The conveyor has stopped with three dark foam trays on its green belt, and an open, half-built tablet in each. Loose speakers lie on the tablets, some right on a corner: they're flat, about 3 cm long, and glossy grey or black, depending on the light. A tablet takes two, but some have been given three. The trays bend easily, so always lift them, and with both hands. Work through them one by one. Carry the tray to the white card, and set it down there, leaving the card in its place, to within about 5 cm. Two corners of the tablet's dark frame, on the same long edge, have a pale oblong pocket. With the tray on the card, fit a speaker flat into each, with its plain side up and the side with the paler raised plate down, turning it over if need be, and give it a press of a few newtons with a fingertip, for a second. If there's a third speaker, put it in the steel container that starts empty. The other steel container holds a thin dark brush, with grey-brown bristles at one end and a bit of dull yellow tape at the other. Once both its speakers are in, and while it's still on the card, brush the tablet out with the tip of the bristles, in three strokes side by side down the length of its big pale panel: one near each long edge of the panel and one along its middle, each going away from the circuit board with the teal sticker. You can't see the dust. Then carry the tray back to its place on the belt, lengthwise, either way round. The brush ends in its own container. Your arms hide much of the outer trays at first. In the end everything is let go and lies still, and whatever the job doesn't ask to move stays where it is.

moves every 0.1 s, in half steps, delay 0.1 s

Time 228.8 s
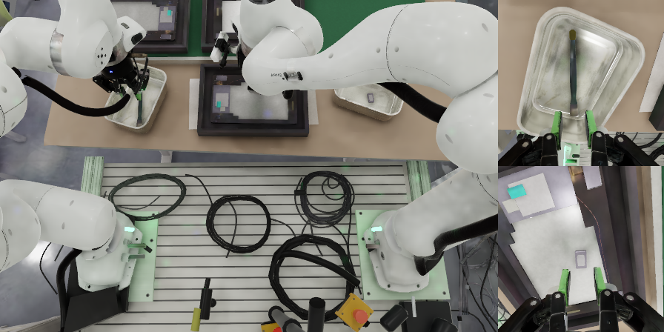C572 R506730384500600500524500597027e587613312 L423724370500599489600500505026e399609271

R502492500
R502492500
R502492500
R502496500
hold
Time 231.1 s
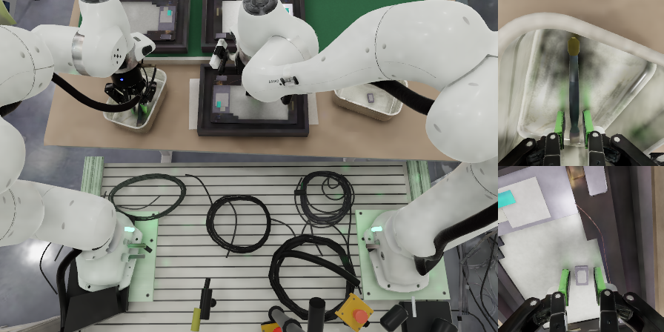C572 R505738384500600500524500597027e585615316 L423742370501597474600501505020e403608292

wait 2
R500498500500500500474 L500498500500500498479
R500498500500500500474 L500498500500500498479
R500498500500500500477 L500498500500500500481
R500500498500500500485 L500496498500500500490
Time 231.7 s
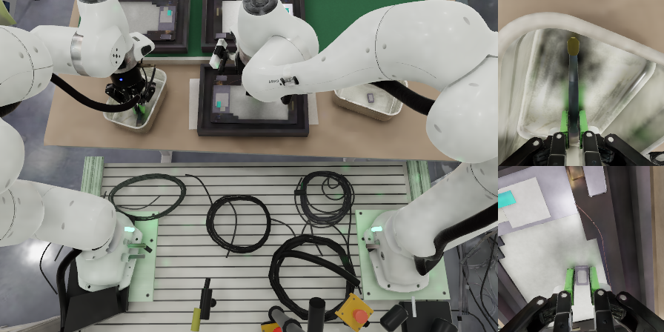C572 R505738384500600500524500597015e585614316 L423742370501597474600500505008e402608291

R500482500500500500485 L500470500500500500492
R502466500500500500485 L498442500500500500492
R536444500498514500490 L510408503500506498492
R566438497498528500490 L520396503500510494492
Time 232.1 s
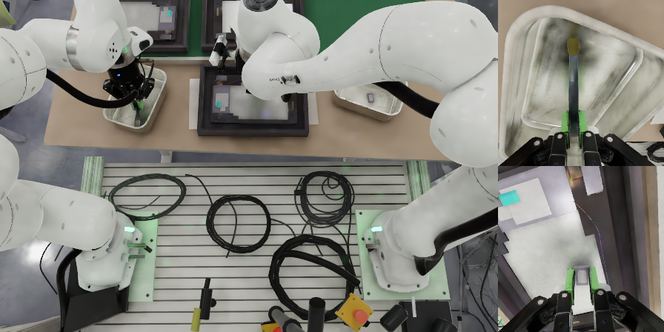C572 R507732384500600500528500596015e588613311 L424732370502597475600499503008e401608286

R600448499500542500490 L561420513507534476492
R610462496500548500490 L593450519512554463492
R620486498498550502490 L613472522516560457492
R620494500498552502490 L611468526520560459492
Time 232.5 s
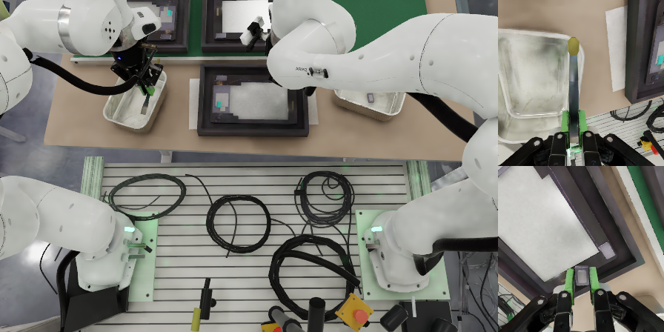C572 R530723385500600500559500581015e596608298 L441719373515597480592479468008e398608280

R620502498500554500490 L611466528524560459492
R618500498502554500490 L611472526526560461492
R620500498502552500490 L613492528532560464492
R620498500500552500490 L611508528534558466492
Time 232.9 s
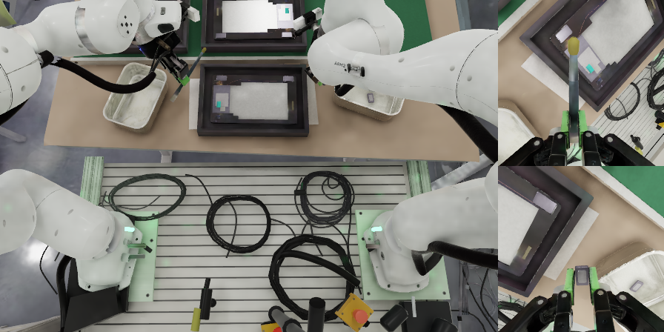C572 R556723384500600500586500551015e601607287 L465713378535593488559468426008e398608284

R616504502500554500490 L613520526538556466492
R614510500500554500490 L613520528540556466492
R576540500500530500490 L611518530546552468492
R542568500500506500490 L607518530548550470492
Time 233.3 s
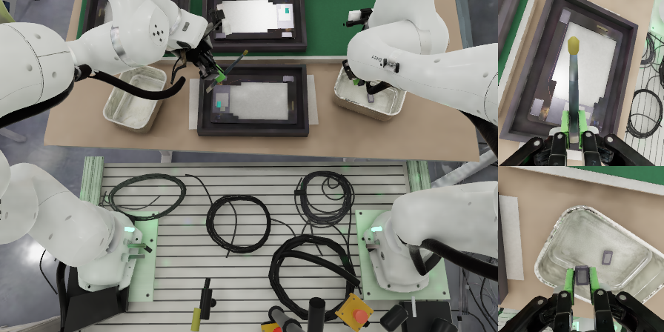C572 R578726384500600500598500519015e603607282 L488716383553585496516486402008e403608292

R510576503 L571528520531532480492
R506560506 L539534514515514489492
R500532504 L511528511506506496492
R500522502 L506516504
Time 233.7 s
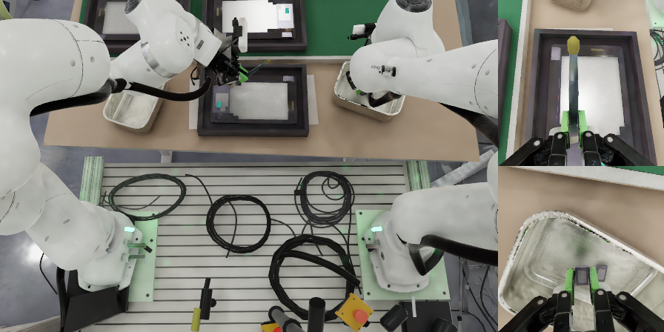C572 R580738385500600499598500519015e603607288 L498723385560580500500500400008e410609299

R500512502 L500508504
R500504502 L500502504
hold
hold
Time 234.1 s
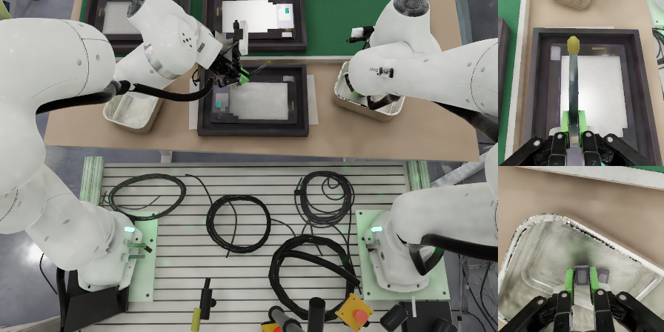C572 R579740385500600499598500519015e602607290 L498724385560580500500500400008e411609300

hold
hold
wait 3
R500498500500500500514 L498508502
R502496500500500500511 L496516504
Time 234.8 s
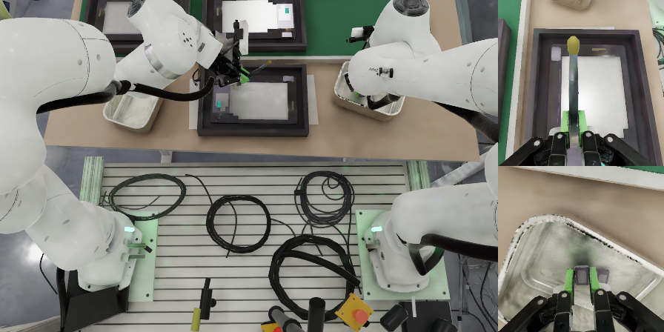C572 R579740385500600500598500519015e603607289 L498724386560580500500500400008e411609300

R506464500500500500511 L498518504
R508434500 L502510502
R510416499 L512506503
R510424495 L524506503
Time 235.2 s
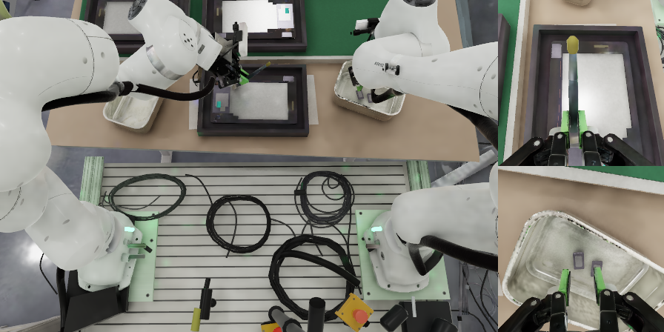C572 R581728385500600500598500519026e603607283 L498726386560580500500500400008e413610302

R506450498 L542506502
R504466498 L552504503
R500488498 L556502501
L554502501
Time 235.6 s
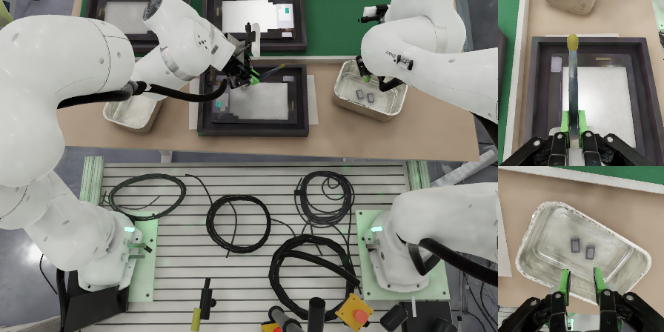C572 R582720385500600500598500519026e604608277 L508727386560580500500501400008e417611304

L552502501
L552500501
L552500501
L552502501
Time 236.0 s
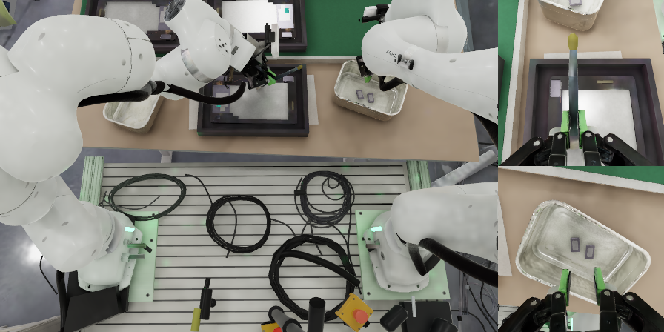C572 R582720385500600500598500519026e605608277 L519727386561580500500500400008e423613307

L552502501
L554502501
L552502501
L550502503
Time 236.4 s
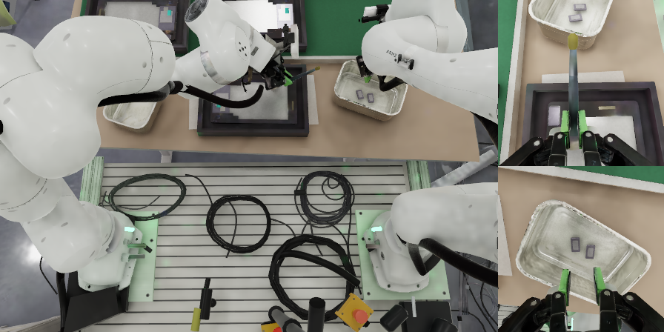C572 R582721385500600500598500519026e605608277 L530728386561580500500500400008e428616310

L538498502
L528496501
L496486496
L474478493
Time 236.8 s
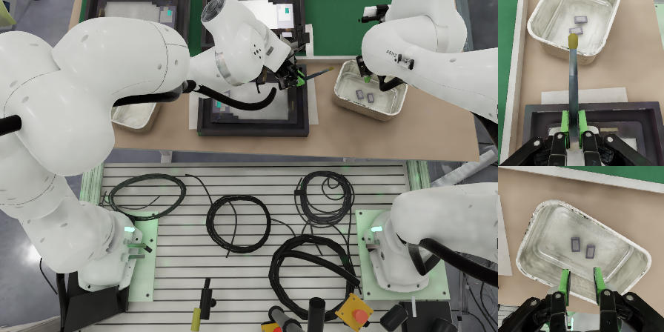C572 R582721385500600500598500519026e605608277 L536727386560580500500501400008e429616310

L429480478
L395490469
L376498464
L384496464
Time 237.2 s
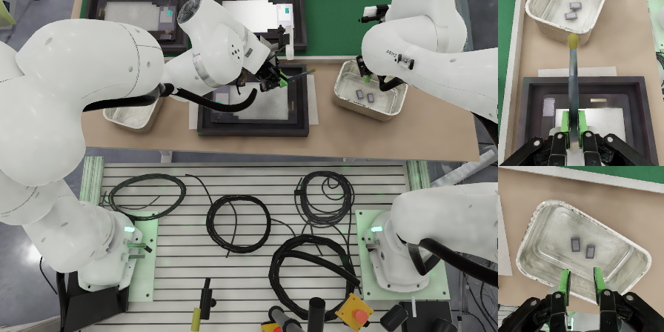C572 R582721385500600500598500519026e605608277 L517725382560580501500501400008e420612304

L403500469
L419504476
L449506487
L468508494
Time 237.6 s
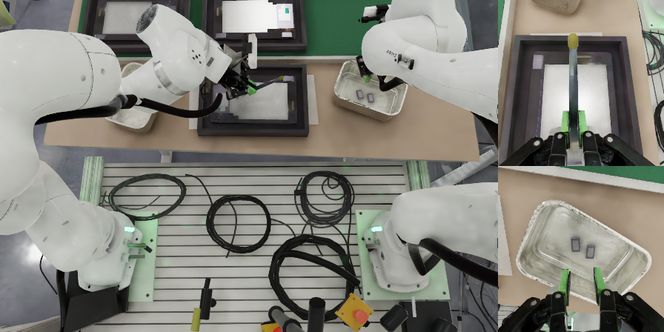C572 R582721385500600500598500519026e605608277 L501725377560580501500501400008e410609297

L490504497
hold
hold
hold
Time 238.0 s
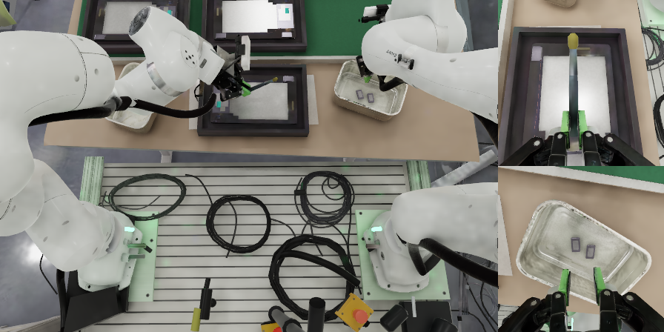C572 R582721385500600500598500519026e605608277 L499726377560580500500501400008e409608296

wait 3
L496498500498500496492
L494496500499500490492
L494494500499500482492
L494494498501502480492
L494498500501502484492
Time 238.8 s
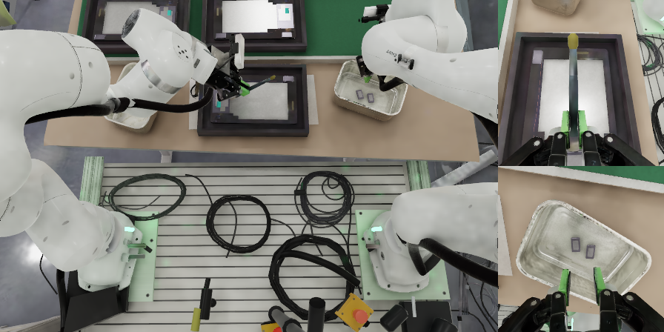C572 R582721385500600500598500519026e605608277 L499725377568573500500500400008e408608296

L494498500501500490492
hold
hold
hold
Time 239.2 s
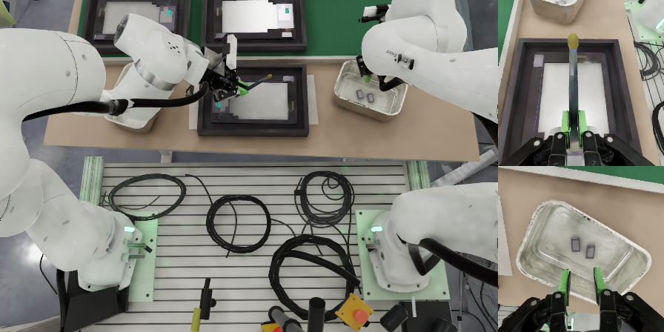C572 R582721385500600500598500519026e605608277 L498724377571570500500500400008e407608296

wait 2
L500506500
L500512500
L502514502
L504512502
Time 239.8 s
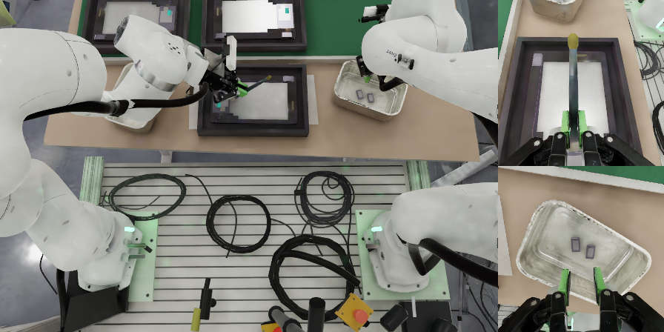C572 R582721385500600500598500519026e605608277 L498726376571570499499500400008e408608297

L516504503
L526504501
L542504502
L550504503
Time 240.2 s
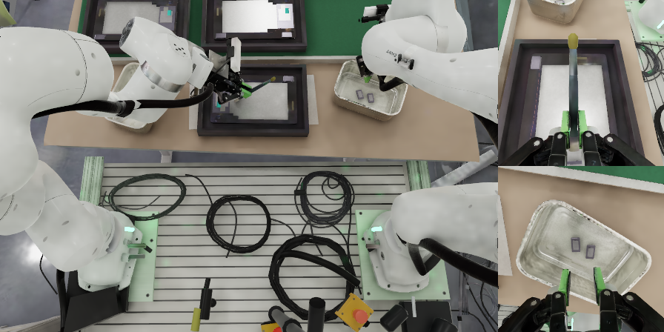C572 R582721385500600500598500519026e605608277 L502727376571570499499500400008e411609299

L556504503
L554504503
L554502503
L554502501
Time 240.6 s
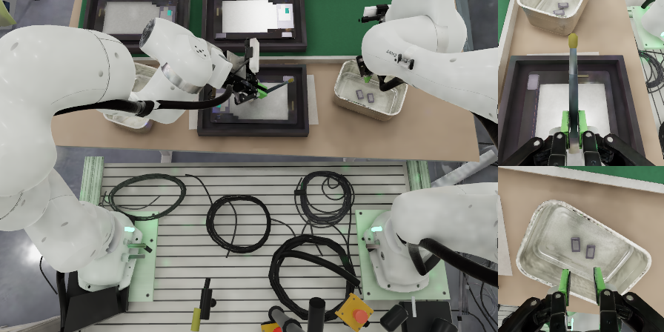C572 R582721385500600500598500519026e605608277 L513727376571570499499500400008e416610302

L556502503
L554504503
L554504503
L554504503
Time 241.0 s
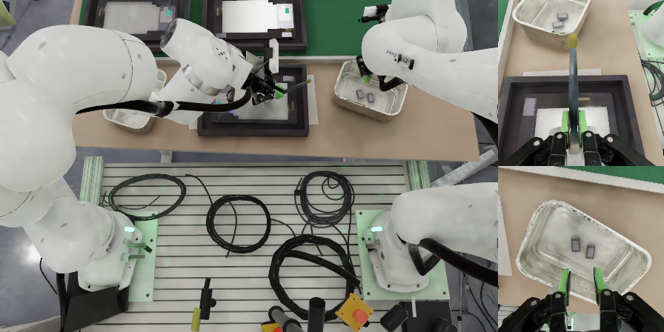C572 R582721385500600500598500519026e605608277 L524727376571570499499500400008e422612305

L554502503
L552502503
L540500502
L530498504
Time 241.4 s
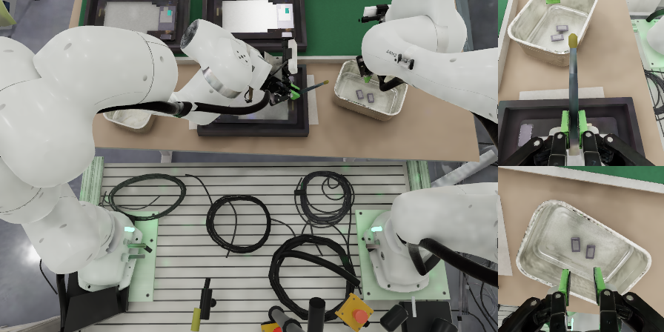C572 R582721385500600500598500519026e605608277 L534727376571570499499500400008e427614306

L502488500
L480480497
L431482484
L395492477
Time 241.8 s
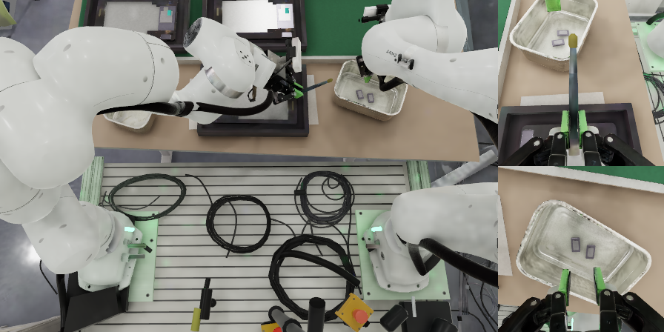C572 R582721385500600500598500519026e605608277 L531724375571570500500500400008e423613304

L377500470
L385496472
L405500477
L417504484
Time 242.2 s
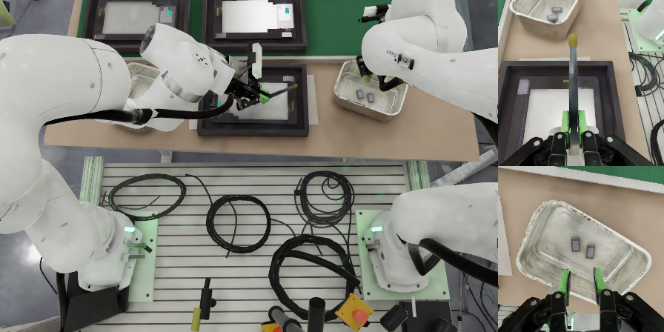C572 R582721385500600500598500519026e605608277 L507724370571570500500500400008e411609297

L448508493
L470510496
L492506500
hold
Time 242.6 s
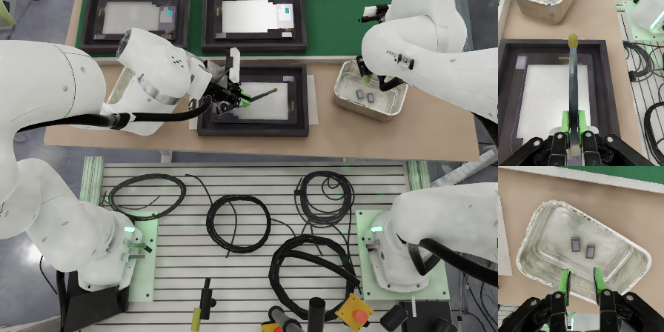C572 R582721385500600500598500519026e605608277 L499726369571570500500500400008e405608293

hold
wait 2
L500504502
L500510502
L502512500
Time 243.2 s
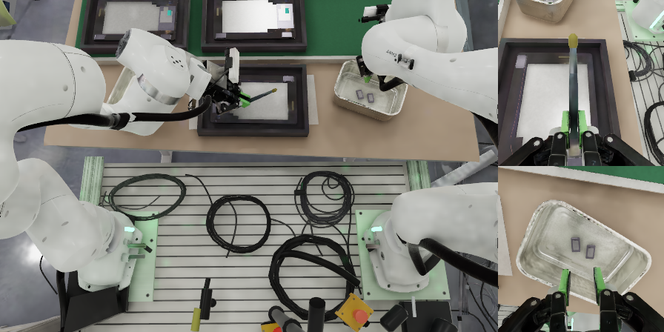C572 R582721385500600500598500519026e605608277 L499727369571570500500500400008e406608294

L502508500
L512504497
L522504493
L539504490
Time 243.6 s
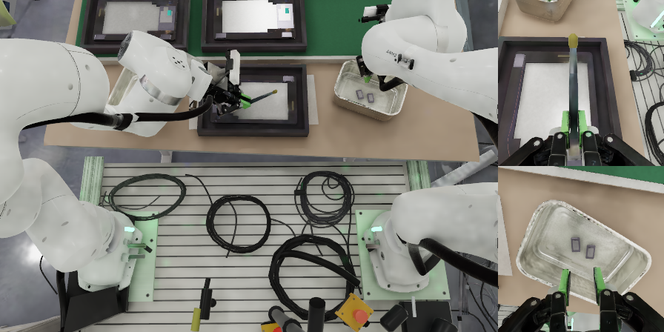C572 R582721385500600500598500519026e605608277 L501728368572570499499500400008e408608295

L547504488
L552504493
L554504499
L554504503
